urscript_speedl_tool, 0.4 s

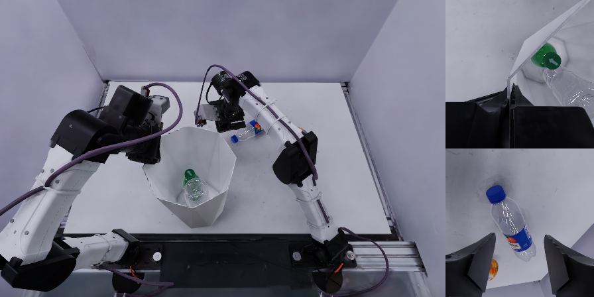R 37 718 553, -17 96 23, -27 -27 92, 63. L -173 563 315, 20 86 47, 96 -8 -27, 3. Camera 854, 0 86 51, 100 0 0

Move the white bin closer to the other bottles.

speedl(in_tool([-0.005, -0.015, 0.027, 0.12, -0.14, -0.27]), a=5) # right
rq_move(83) # right
speedl(in_tool([0.000, 0.001, 0.001, -0.01, 0.01, -0.01]), a=5) # left
rq_move(255) # left
